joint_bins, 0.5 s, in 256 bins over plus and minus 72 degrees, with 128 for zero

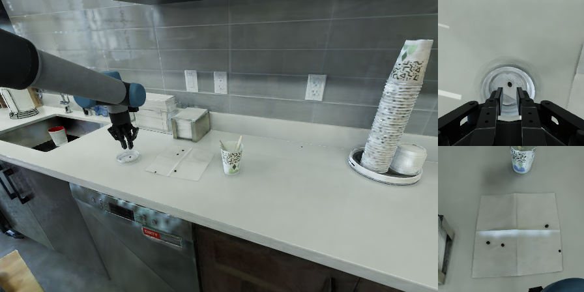R joints -170 -63 88 -115 -90 -5, 612 247 66, 0 0 -100, 26 -97 0, 20. Camera 12 -457 488, 81 36 -47, 39 -92 -3

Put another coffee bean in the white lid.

115 134 122 128 128 114 61
